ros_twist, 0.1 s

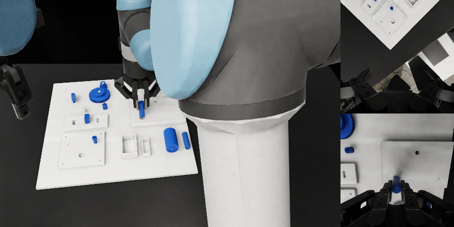R 557 35 76, -1 0 -100, 7 -100 0, 15. L 330 251 295, -1 2 -100, -68 -73 -1, 85. Camera -119 4 697, 71 -5 -70, -6 -100 1

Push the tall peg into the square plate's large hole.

right_twist: {linear: {x: -0.037, y: 0.039, z: 0.106}, angular: {x: 0.00, y: 0.00, z: 0.00}}
right_gripper: {position: 0.000}
left_twist: {linear: {x: 0.000, y: 0.000, z: 0.000}, angular: {x: 0.00, y: 0.00, z: 0.00}}
left_gripper: {position: 0.085}
